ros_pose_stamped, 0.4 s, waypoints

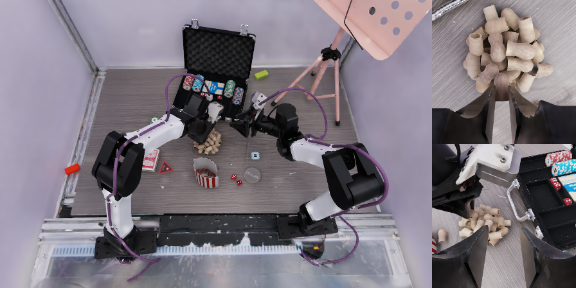R 357 -101 165, 56 82 -14, 82 -57 -1, 38. L 353 21 66, 35 -35 -87, -70 -71 1, 17. Camera -154 18 955, 47 -4 -88, -10 -99 0
right_pose: {position: {x: 0.3571, y: -0.1007, z: 0.1646}, orientation: {x: -0.670, y: -0.347, z: -0.578, w: 0.309}}
right_gripper: {position: 0.0380}
left_pose: {position: {x: 0.3531, y: 0.0212, z: 0.0656}, orientation: {x: 0.896, y: -0.365, z: 0.233, w: 0.098}}
left_gripper: {position: 0.0169}

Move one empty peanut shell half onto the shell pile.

right_pose: {position: {x: 0.3569, y: -0.1005, z: 0.1649}, orientation: {x: -0.670, y: -0.347, z: -0.578, w: 0.309}}
right_gripper: {position: 0.0379}
left_pose: {position: {x: 0.3610, y: 0.0149, z: 0.0784}, orientation: {x: 0.887, y: -0.363, z: 0.264, w: 0.110}}
left_gripper: {position: 0.0148}
